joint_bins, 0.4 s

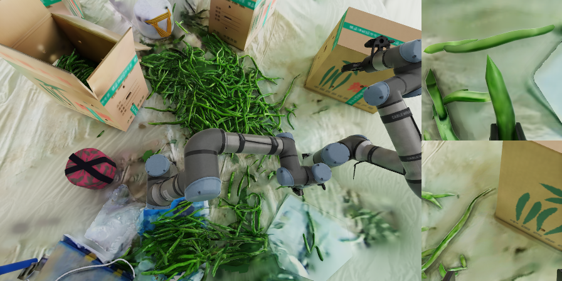R joints -72 -52 -113 -78 81 16, 368 -517 401, 47 -1 -88, 0 -100 1, 87. L joints -180 -120 -81 -69 90 -8, -127 -224 112, 0 0 -100, -99 -15 0, 17. Camera -261 245 1196, 35 -6 -93, -7 -100 4

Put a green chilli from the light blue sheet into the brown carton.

128 128 128 128 128 128 254 130 136 124 125 128 126 49
